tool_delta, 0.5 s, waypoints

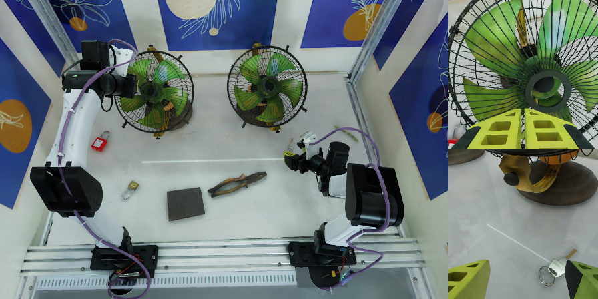R 229 889 523, -55 38 75, 81 3 58, 57. L -294 669 628, 16 73 66, 97 0 -23, 0. Camera 962, -1 86 51, 100 2 0

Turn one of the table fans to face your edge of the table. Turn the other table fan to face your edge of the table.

R550475531461519510501 L500500500500500500500
